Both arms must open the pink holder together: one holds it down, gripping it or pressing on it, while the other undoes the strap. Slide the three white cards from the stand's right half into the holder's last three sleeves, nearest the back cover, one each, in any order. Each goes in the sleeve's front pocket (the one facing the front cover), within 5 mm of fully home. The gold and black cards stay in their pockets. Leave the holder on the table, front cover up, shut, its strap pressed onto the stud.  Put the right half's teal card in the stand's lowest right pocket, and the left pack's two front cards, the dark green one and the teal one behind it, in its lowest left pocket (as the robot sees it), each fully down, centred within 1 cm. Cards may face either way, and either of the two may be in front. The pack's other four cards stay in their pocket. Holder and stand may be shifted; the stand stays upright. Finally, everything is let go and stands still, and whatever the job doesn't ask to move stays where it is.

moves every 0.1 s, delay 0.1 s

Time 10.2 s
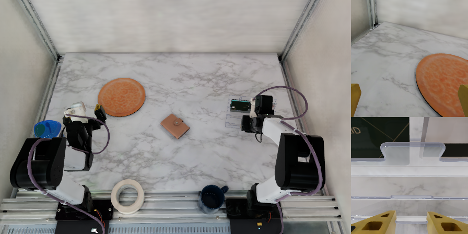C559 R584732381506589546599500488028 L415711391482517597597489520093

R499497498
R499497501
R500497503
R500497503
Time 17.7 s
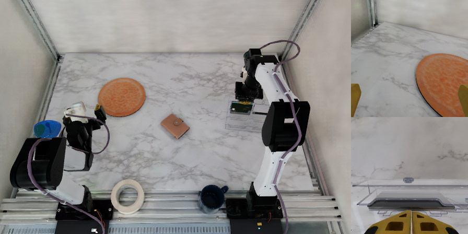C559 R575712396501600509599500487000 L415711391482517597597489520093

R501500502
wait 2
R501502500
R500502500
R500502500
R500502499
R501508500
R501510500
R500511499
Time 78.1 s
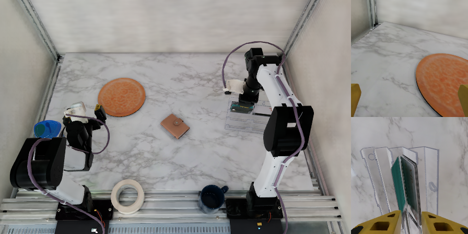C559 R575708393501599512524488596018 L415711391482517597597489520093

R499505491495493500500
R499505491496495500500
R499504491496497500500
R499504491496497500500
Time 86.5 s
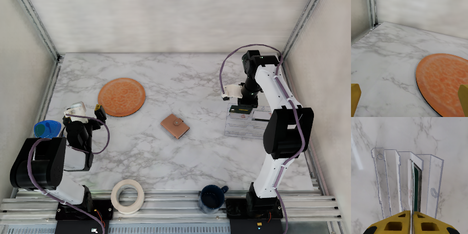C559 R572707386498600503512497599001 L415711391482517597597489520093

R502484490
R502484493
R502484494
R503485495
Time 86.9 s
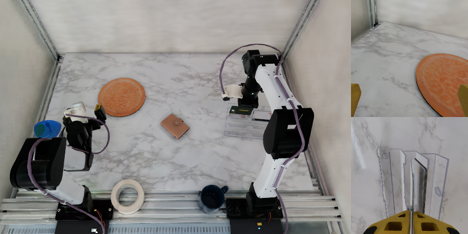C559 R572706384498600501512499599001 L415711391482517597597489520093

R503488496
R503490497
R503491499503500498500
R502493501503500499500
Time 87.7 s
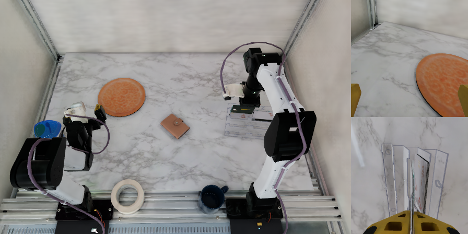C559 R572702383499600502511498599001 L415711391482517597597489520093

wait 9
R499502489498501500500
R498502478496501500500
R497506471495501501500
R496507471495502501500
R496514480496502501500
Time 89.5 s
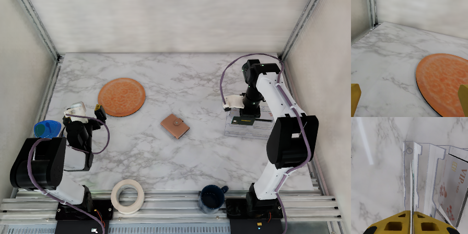C559 R572708374500600496511504599001 L415711391482517597597489520093

R495512499
R495514497498502501500
R495513497498502501500
R495513497498502502500
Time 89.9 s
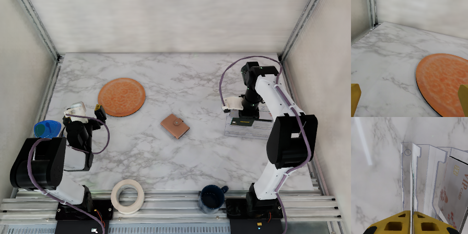C559 R572711374500600496511504599001 L415711391482517597597489520093

R495514497497502501500
R495513497497502501500
R495510497497502502500
R496510496497502501500
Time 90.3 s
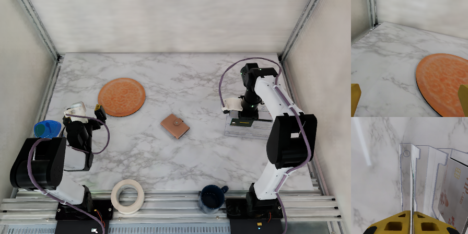C559 R572713374500600497511503599001 L415711391482517597597489520093

R496509496496502501500
R496509495496502501500
R496508495496502501500
R495508495496502501500
R496508496496502501500
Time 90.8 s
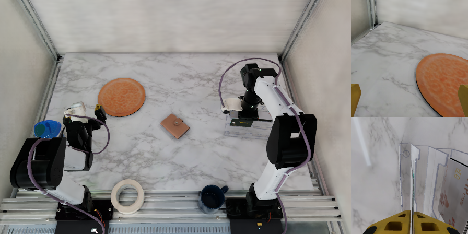C559 R572713374500600497511503599001 L415711391482517597597489520093

R496507496497501501500
R497505497497501502500
R498502498
hold
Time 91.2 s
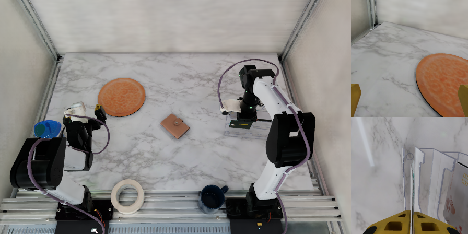C559 R571715373499600494512506599001 L415711391482517597597489520093

hold
hold
hold
hold
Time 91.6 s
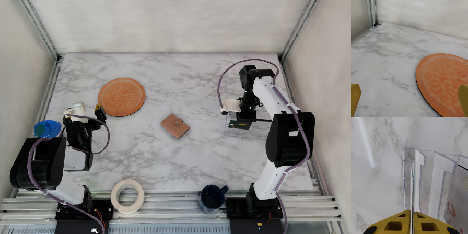C559 R571715373498600494512506599001 L415711391482517597597489520093

R501507501497500499500
R500514502495500499500
R500515502494500499500
R500512503496500499500
R499508505498500499500
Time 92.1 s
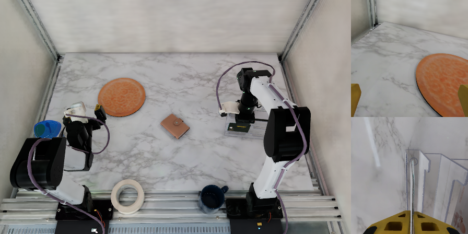C559 R571720372499599487512513598001 L415711391482517597597489520093

R499505506499500499500
R499506506499500499500
R499504507499500500500
R499504507
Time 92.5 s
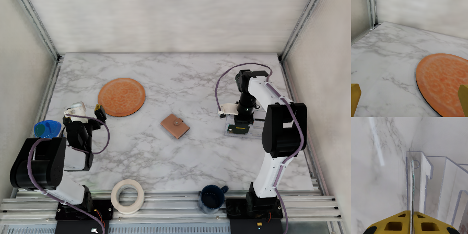C559 R571723372499598483513517598001 L415711391482517597597489520093

R499504507500500500500
R499503506
R499501506
R499499507
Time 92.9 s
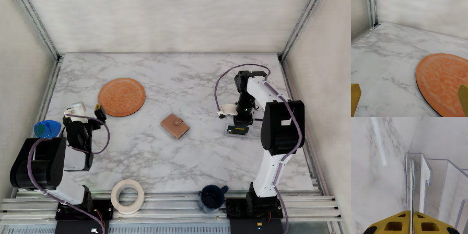C559 R571725372499598480513520597001 L415711391482517597597489520093

R499497507
R499497507
R499498506
R500499504
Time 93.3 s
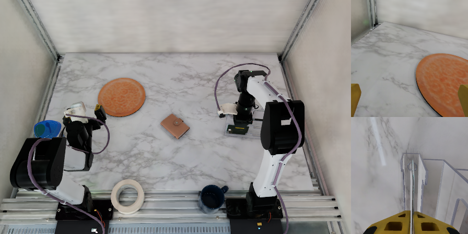C559 R571725373499598481513519597001 L415711391482517597597489520093

hold
hold
hold
hold
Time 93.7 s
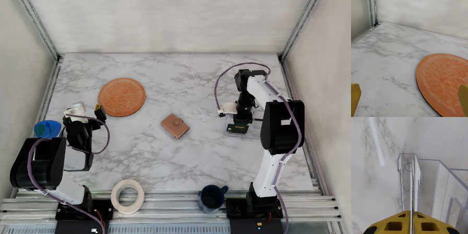C559 R571725374499598482513518598001 L415711391482517597597489520093

hold
R500501500499499499514
R500502500499500499511
R500502499499500499507
R500501498
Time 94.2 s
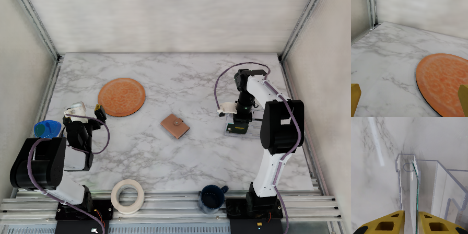C559 R571725375499598482513518598012 L415711391482517597597489520093

R500501498
R500501498
R500501498
R501501498
R501501498
R501501498
R501501498
R502501498
R502501498
R501501498
R501501498
R501501498
R501501498
R501501498
R501501498
hold
R501490500501499501500
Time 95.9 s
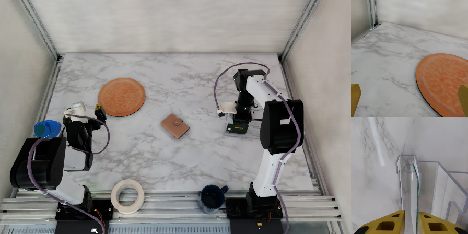C559 R570725374499598482513518597011 L415711391482517597597489520093

R501480502504499502500
R504468504507499502500
R507455506510500502500
R513444511514499501507
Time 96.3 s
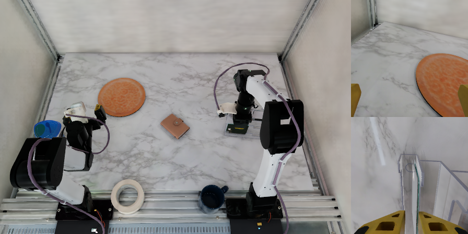C559 R570724374499598482513518598011 L415711391482517597597489520093

R520439514517499501507
R533451514515499500507
R542465514511498500500
R537476511508498500500
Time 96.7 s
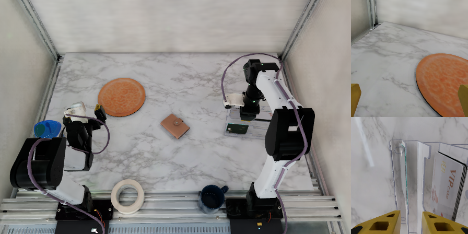C559 R576712378499600495515505599020 L415711391482517597597489520093

R533481512507496500500
R528484512507495500500
R527486513507496500500
R525489512506497500500
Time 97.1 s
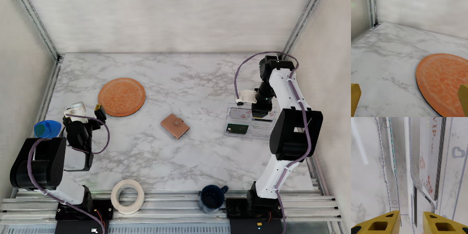C559 R586709381499600499515501599021 L415711391482517597597489520093

R520490512505497500500
R516494512505496500500
R514496511505497500500
R514497511505497500500
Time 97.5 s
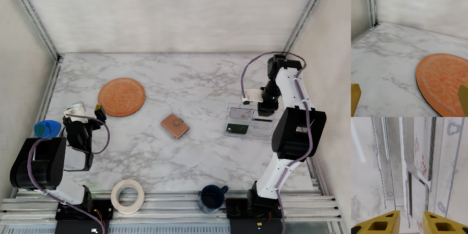C559 R591709381499600500514500599021 L415711391482517597597489520093

R514498511505498500500
R514500512505498500500
R513500511505498500500
R512499511505498500500
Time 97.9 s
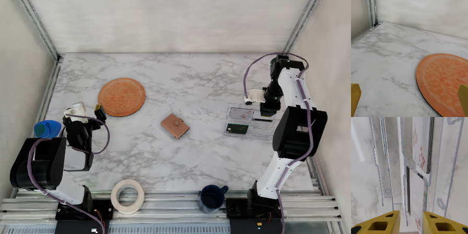C559 R593710382499600500513500599021 L415711391482517597597489520093

R509498510504498500500
R507497508504498500500
R506496508504499500500
R507495508505499500500
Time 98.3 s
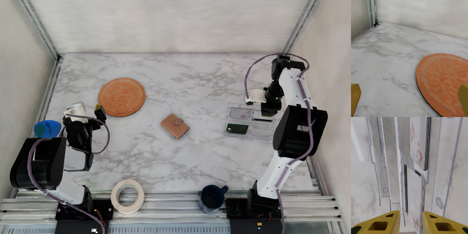C559 R594711382499600500513500599021 L415711391482517597597489520093

R507495508504499500500
R506495507504499500500
R503495506503499500500
R501496506503499500500
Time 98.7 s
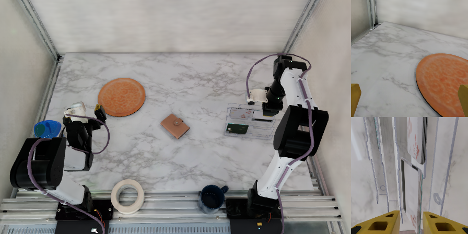C559 R596711383500600502513498599021 L415711391482517597597489520093

R500496504
R499498502
R499498501
R499498501
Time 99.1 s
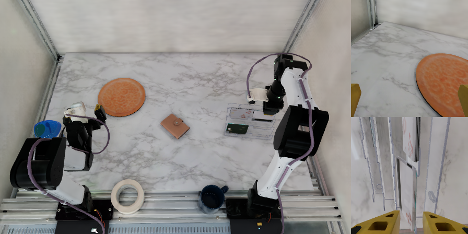C559 R596710384500600504512496599021 L415711391482517597597489520093

hold
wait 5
R499505499498500501500
R499508499497500501500
R500511499496500501500
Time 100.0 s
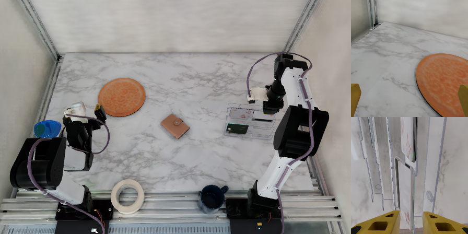C559 R596710385500600504512496599021 L415711391482517597597489520093

R500511499496500501500
R500512499496500501500
R500511499496500501500
R500512499496500501500
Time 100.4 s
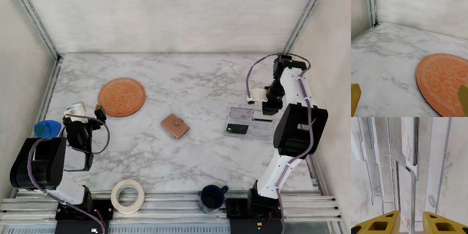C559 R596712385499600502512498599021 L415711391482517597597489520093

R500513499496500501500
R500510499497500501500
R500507499
R500506499
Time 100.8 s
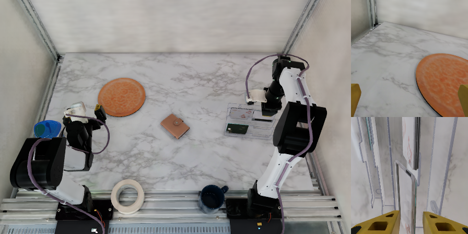C559 R596714385498600500512500599021 L415711391482517597597489520093

R500506499
R501506499
R501505499
R501504499
R500502499
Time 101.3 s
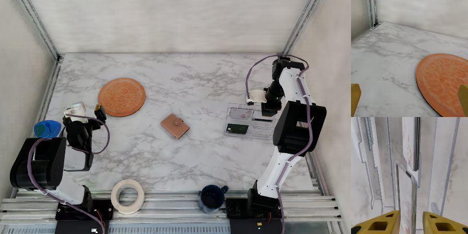C559 R596715385498600499512501599021 L415711391482517597597489520093

hold
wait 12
R499501498
R499500497
R499500496499500500491
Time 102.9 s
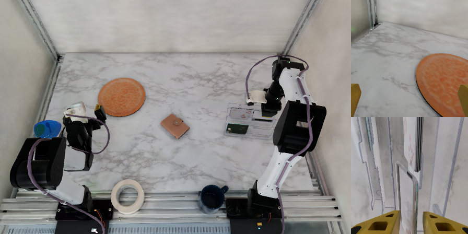C559 R596716384498600498512502599021 L415711391482517597597489520093

R500498496500500500491
R500497496500500500491
R500497495
R500495495500500500491
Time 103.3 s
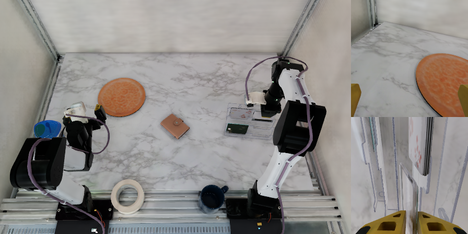C559 R596716383497600497512504599009 L415711391482517597597489520093

R500495494500500500492
R500497497
R500497501
R500497501
